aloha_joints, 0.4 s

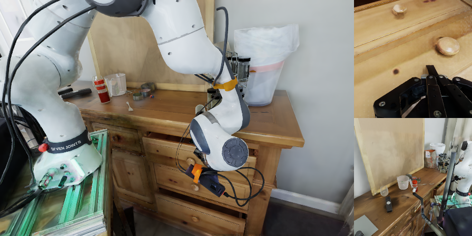R joints -28 45 3 -121 60 131 -117, 466 -62 -157, 12 72 -68, -64 58 50, 1. Camera 201 -579 352, 26 85 -46, 94 -33 -8
[-0.497, 0.779, 0.059, -2.107, 1.054, 2.278, -2.041, 0.01]

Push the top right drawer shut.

[-0.490, 0.787, 0.101, -2.090, 1.113, 2.290, -2.040, 0.00]
